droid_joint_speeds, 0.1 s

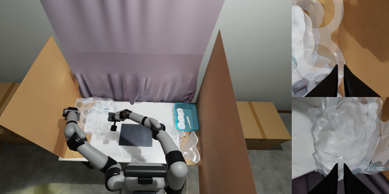R joints -65 -19 -81 -45 -43 -22 -29, 467 282 211, 23 52 -82, -11 85 51, 8. L joints 48 146 29 -73 -65 -43 9, 458 584 225, 23 34 -91, -10 94 33, 8. Camera -103 13 1387, 56 -2 -83, 0 -100 2

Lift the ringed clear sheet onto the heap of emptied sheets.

[0.32, -0.18, -0.02, 0.37, -0.35, -0.02, 0.39, 1.00, 0.18, 0.01, 0.02, 0.08, 0.04, 0.12, -0.02, 1.00]
